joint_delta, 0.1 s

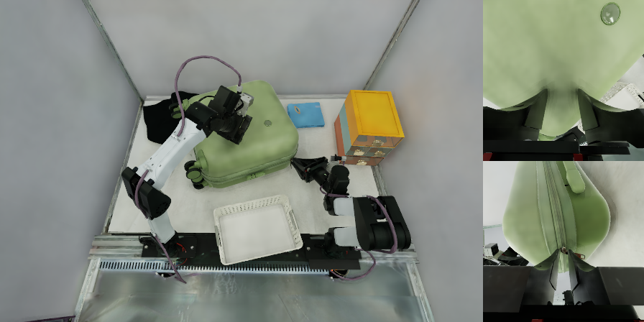R joints 2 79 10 57 -26 85, 312 -184 122, 86 48 -18, -17 -7 -98, 15. L joints -37 102 111 -62 -4 -2, 347 56 256, 51 -31 -80, -55 -84 -3, 55. Camera -161 2 956, 49 3 -87, 1 -100 -3

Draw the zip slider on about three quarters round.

R442563527554495497485 L500512479469500500501
